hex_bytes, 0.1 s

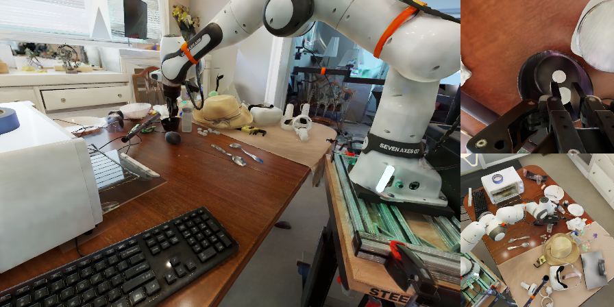R -246 297 997, -9 97 24, 43 25 -87, 18. Camera 356, 3 42 91, 100 -8 0

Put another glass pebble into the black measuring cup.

80780D81A800800800FFF
